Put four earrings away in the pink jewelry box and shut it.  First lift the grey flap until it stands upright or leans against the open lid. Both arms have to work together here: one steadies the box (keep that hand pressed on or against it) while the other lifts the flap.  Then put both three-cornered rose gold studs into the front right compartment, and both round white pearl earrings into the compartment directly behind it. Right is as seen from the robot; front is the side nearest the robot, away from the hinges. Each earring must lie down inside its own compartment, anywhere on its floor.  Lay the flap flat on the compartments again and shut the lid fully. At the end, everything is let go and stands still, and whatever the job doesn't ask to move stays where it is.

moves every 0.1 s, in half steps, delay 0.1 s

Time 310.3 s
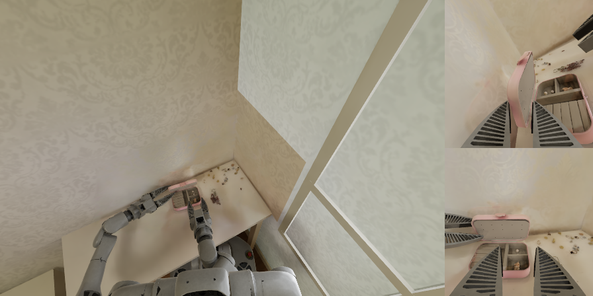C551 R462774383474537589596500528058e541759248 L427781402565531569546556431038e370733262

L507502481517510528500
L508504479517512528500
L506504479515512527500
L505504481515512527500
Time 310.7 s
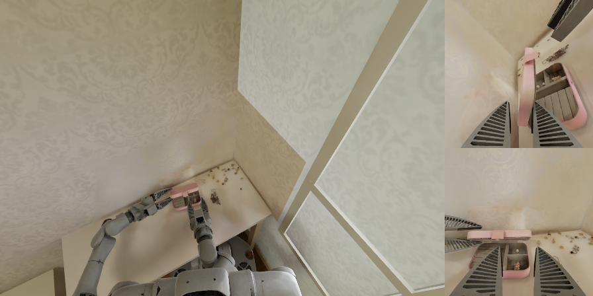C551 R462774383474537589596500528058e541759248 L428782399563536568528572436038e368730260

L507506481514512525500
L506508483514512525500
L506508485514512525500
L506508485512512524500
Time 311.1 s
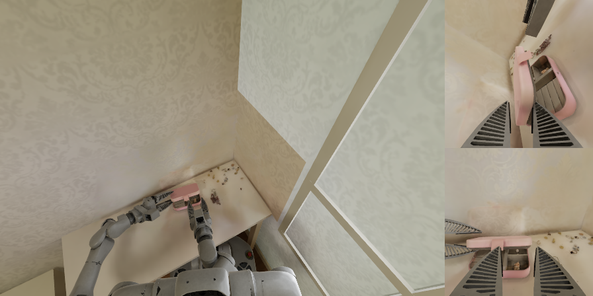C551 R462774383474537589596500528058e541759248 L429785396561541567509581442038e367728259

L507508488511512521500
L507508488512512520500
L506508490509510516500
L504506491507510516500
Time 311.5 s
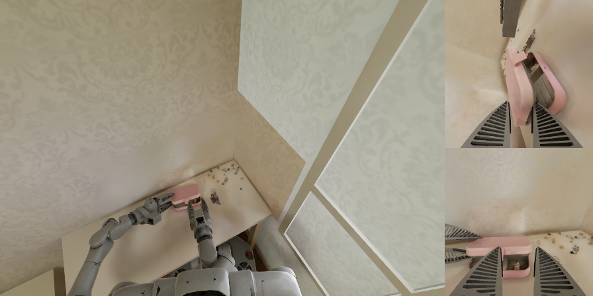C551 R462774383474537589596500528058e541759248 L430788394560546566491585449038e366726259

L499502491506508511500
L497500492504506506500
L490500492
L483500494
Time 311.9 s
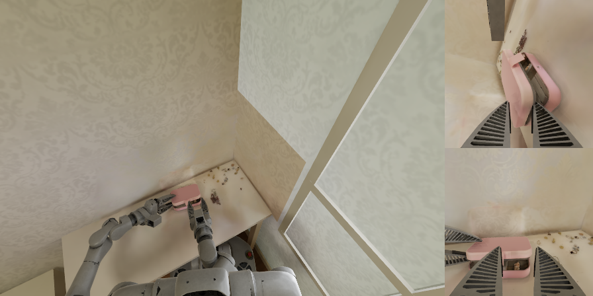C551 R462774383474537589596500528058e541759248 L429788393560547565486586451038e365725258

L481500493
L481500493
L480498490
L480496490
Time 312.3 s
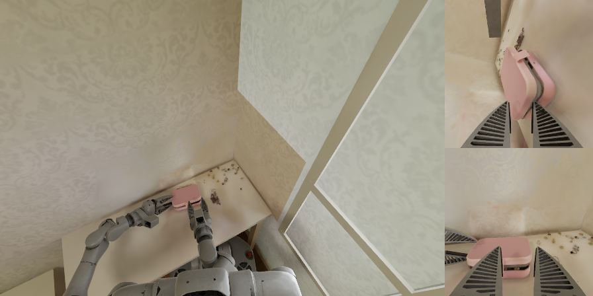C551 R462774383474537589596500528058e541759248 L425788392560547565486586451038e364723257

L465490484499498497500
L452480479498496495500
L456482470494490489511
L464484465489484483511
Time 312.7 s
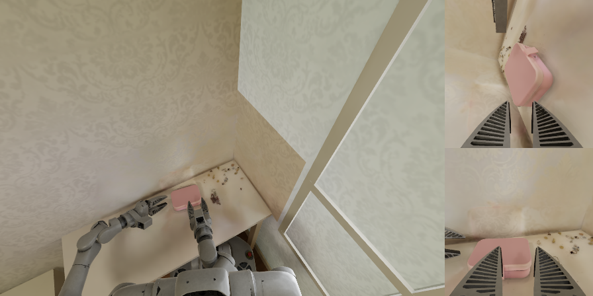C551 R462774383474537589596500528058e541759248 L417784389559545567491586450042e364721254

L482496474492488486506
L485500477492488488512e509506465
L481488482493486484512
L485490479493488484506
